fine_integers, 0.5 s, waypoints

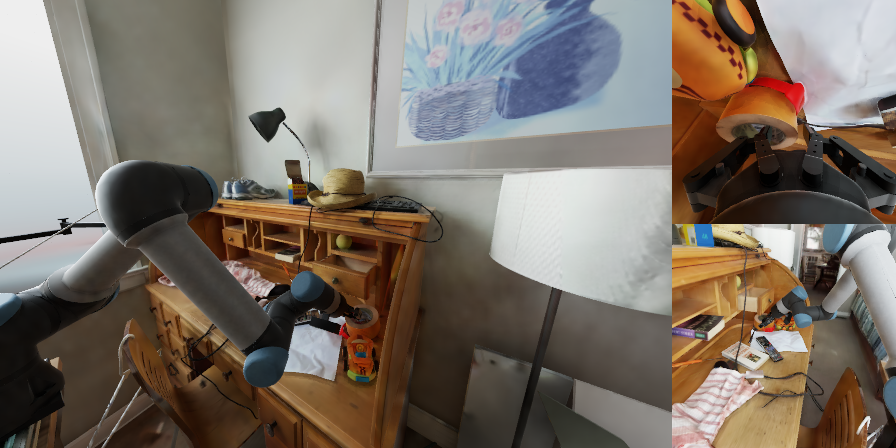R 631 -473 49, 69 -12 -72, 1 99 -15, 50. Camera 93 -732 509, 84 50 -21, 51 -86 0
63136,-47282,4898,-614,23749,-1900,5007

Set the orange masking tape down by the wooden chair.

63554,-47107,4386,-585,23746,-1769,4997
